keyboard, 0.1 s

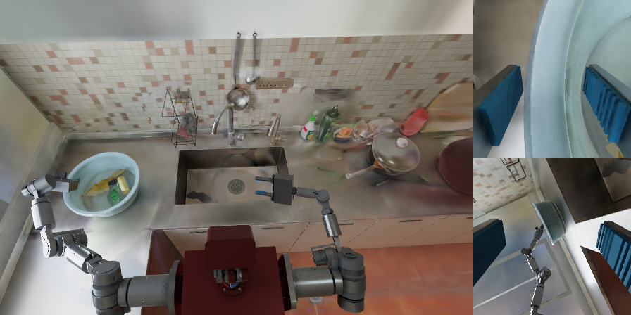R 113 1067 561, -94 21 27, 8 89 -44, 74. L -818 1095 600, -12 79 60, 99 17 -2, 48. Camera 1413, 1 83 56, 100 -1 0

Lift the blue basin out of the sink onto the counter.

R> x1 L> a3 x3
